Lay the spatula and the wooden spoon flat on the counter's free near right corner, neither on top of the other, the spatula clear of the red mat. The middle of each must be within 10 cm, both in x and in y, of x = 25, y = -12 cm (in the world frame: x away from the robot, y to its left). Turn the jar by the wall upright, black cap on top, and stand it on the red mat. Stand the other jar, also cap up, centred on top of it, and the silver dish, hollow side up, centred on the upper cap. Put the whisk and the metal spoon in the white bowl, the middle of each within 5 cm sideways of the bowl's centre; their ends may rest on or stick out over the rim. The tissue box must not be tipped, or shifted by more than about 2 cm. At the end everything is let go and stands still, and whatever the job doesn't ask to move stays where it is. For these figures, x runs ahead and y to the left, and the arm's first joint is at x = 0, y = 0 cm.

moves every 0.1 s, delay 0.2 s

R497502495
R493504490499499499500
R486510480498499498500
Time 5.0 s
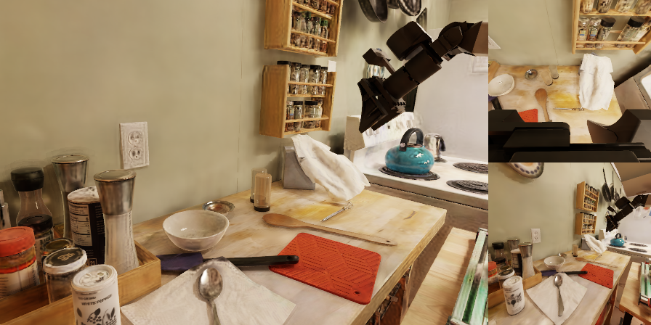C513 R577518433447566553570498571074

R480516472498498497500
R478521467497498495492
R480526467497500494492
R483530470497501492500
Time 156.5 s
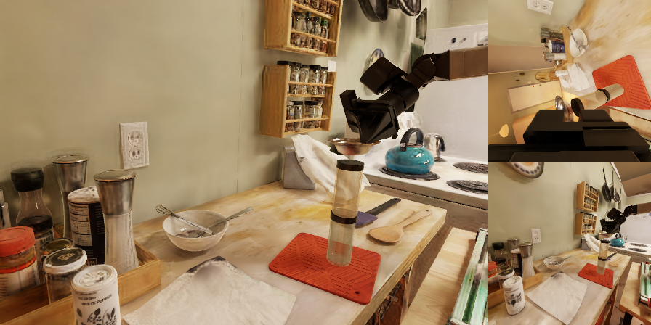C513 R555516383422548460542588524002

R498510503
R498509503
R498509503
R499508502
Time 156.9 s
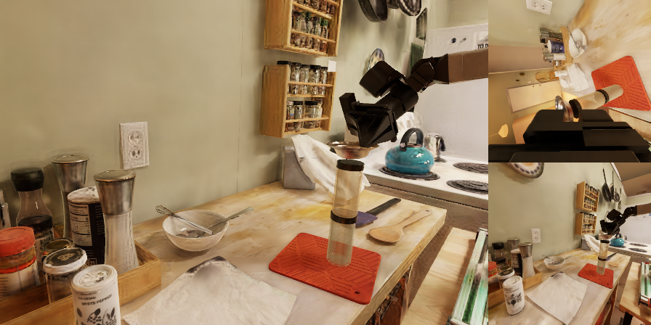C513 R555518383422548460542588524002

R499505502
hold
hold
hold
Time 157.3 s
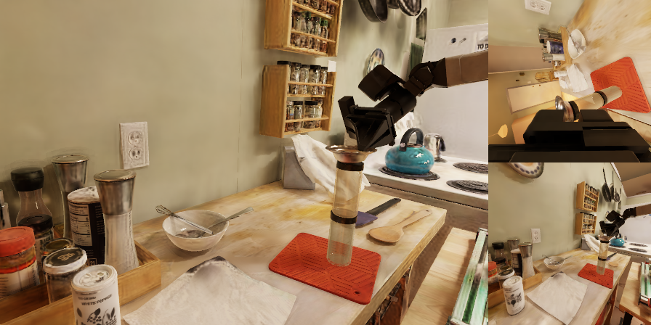C513 R554520384422548460542588524002

hold
hold
R500500499500500500531
R500500499500500500531
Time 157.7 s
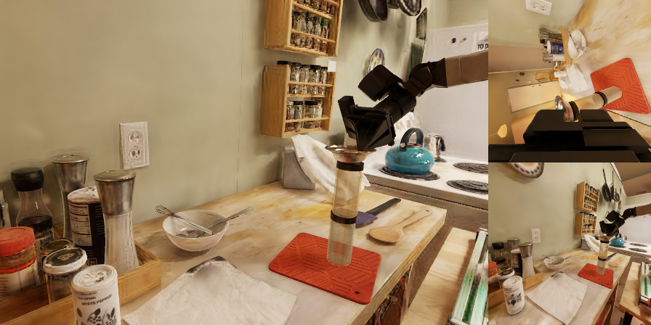C513 R554520384422548460541588524002

R500500500500500500525
R501500499
hold
hold
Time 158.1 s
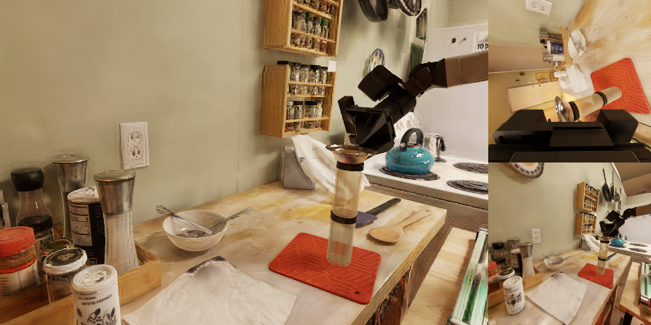C513 R554520384422548460541588525034

hold
R504496502
R508493504
R514488507
R519483507
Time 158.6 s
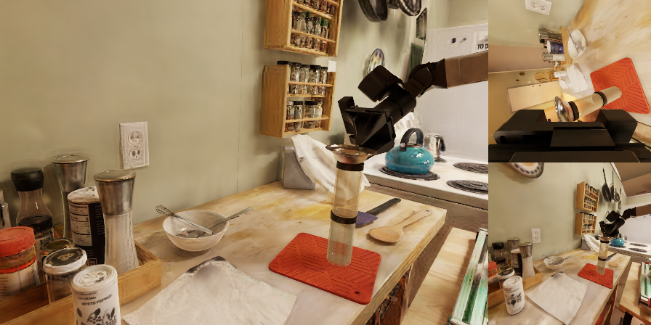C513 R554521385422548460541588524033

R524476508500499499508
R528470509500498500508
R533468509500498500516
R536471508499497499510
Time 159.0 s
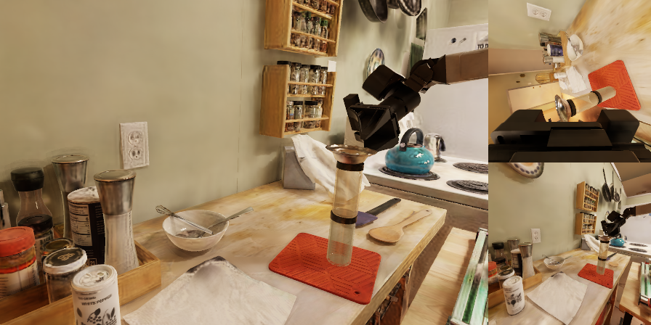C513 R559518389421548462541588524039

R528481500498497497506
R518490494497496497500
R510496489496496497500
R506496492497497497500
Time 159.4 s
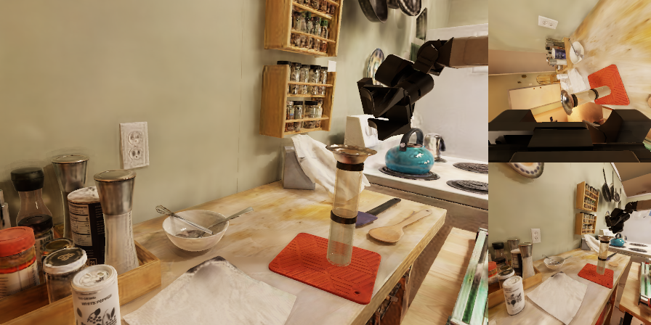C513 R566510395419547464540588526053

R503495494498498498500
R502494495
R501494497
R501496498
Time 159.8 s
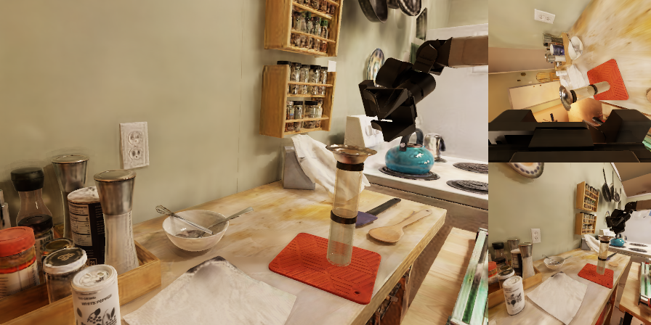C513 R569510393422548461542588524052

R500498499
hold
hold
hold
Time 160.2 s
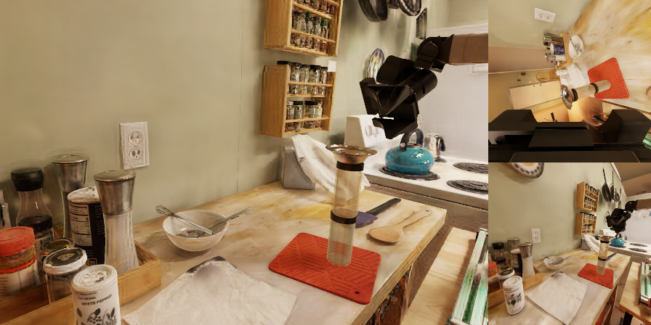C513 R569509392422548460542588524052

hold
hold
hold
hold
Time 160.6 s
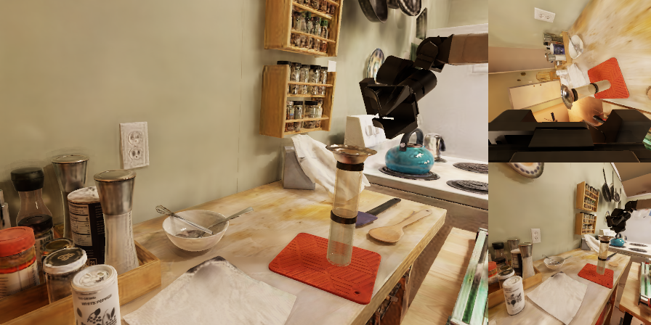C513 R569509392422548460542588524052

hold
hold
hold
hold
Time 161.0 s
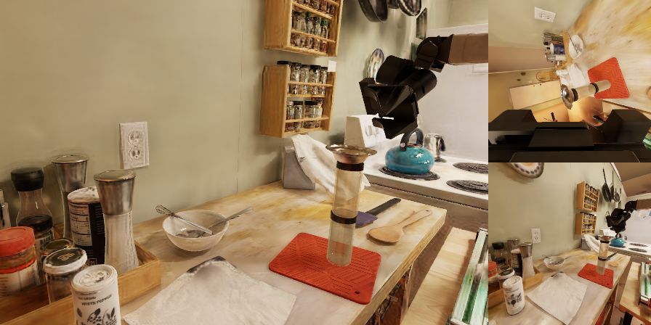C513 R569509392422548460542588524052

hold
hold
hold
hold
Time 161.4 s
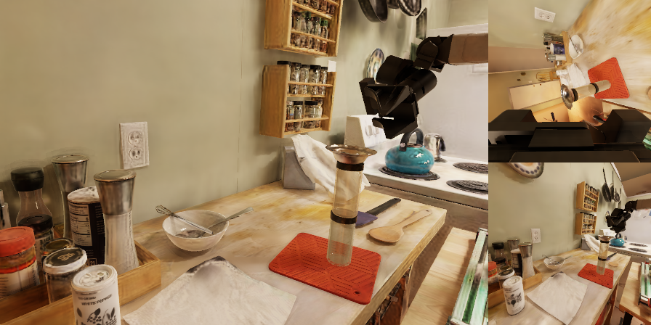C513 R569509392422548460542588524052

done
